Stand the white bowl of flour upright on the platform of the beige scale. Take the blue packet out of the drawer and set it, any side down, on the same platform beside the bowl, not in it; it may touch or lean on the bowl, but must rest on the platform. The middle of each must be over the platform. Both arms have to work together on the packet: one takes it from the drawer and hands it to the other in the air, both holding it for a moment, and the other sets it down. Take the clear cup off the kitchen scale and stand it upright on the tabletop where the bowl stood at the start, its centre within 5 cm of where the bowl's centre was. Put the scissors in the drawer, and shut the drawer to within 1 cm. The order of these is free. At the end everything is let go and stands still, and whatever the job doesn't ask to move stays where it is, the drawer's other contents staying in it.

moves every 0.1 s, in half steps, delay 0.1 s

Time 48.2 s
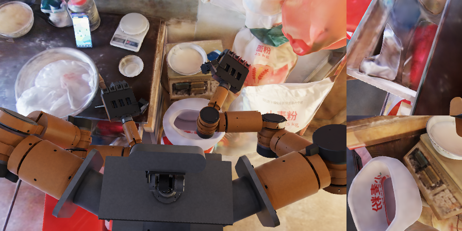C570 R545775410453584528417468455074e599762337 L447796372497600503416496554100e403774313

L504516492492500498500
L500512498
L500508500
hold
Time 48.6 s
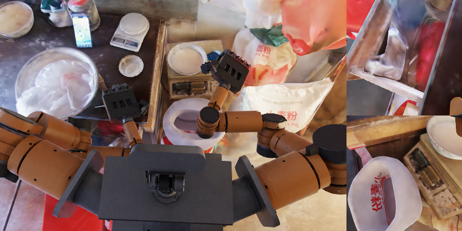C570 R545775410453584528417468455074e599762337 L447798371498600499416498554100e404774312

hold
hold
L500504504500500500488
L500508508500500500488
L500506508500500500493
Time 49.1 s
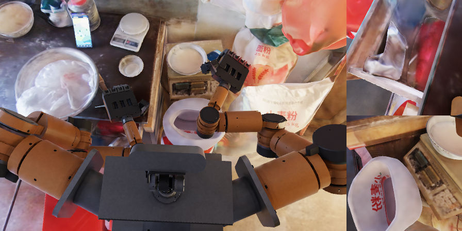C570 R545775410453584528417468455074e599762337 L447799372498600499416499554087e403774313

L498502506500500500493
L500502506500500500494
L500500504500500500495
L500500502500500500494
